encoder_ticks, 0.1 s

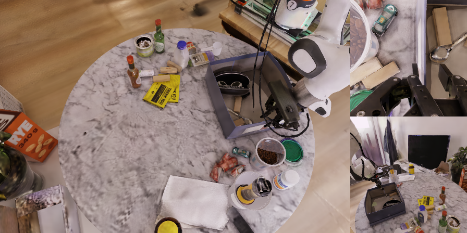R joints 10 30 20 -125 -64 149 -67, 499 256 98, 29 -19 -94, -50 -87 3, 35. Camera 1000 302 857, -31 -34 -89, -74 67 0
2157,2389,2273,625,1319,3747,1282,35

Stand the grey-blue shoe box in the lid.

2144,2345,2301,599,1351,3737,1265,46
